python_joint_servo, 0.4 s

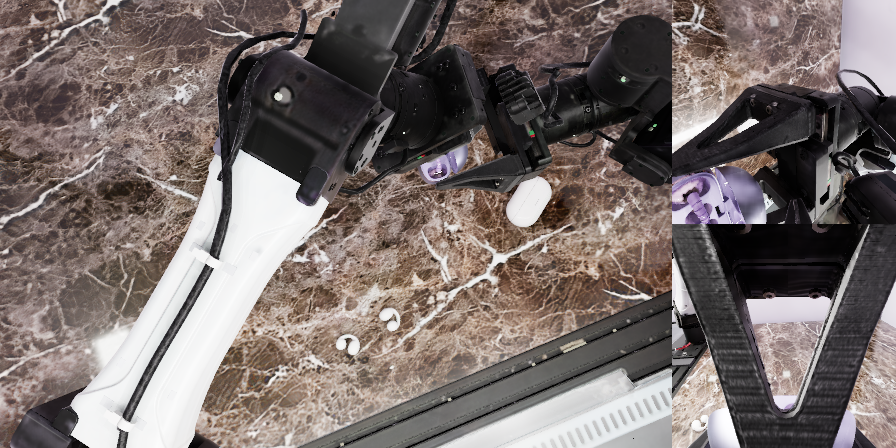R joints 38 99 38 57 -53 -2, 271 -61 182, 8 100 -3, 100 -8 -1, 64. L joints -52 131 140 -65 29 -55, 271 -85 233, -9 -68 -72, -7 -72 69, 0. Camera 135 98 757, 18 -7 -98, -37 -93 0
right.servo_j([0.660, 1.732, 0.669, 1.003, -0.918, -0.036])
right.gripper.move(0.064)
left.servo_j([-0.916, 2.281, 2.446, -1.140, 0.502, -0.963])
left.gripper.move(0.000)

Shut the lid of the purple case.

right.servo_j([0.659, 1.734, 0.671, 1.001, -0.921, -0.038])
right.gripper.move(0.023)
left.servo_j([-0.920, 2.219, 2.276, -1.040, 0.459, -0.976])
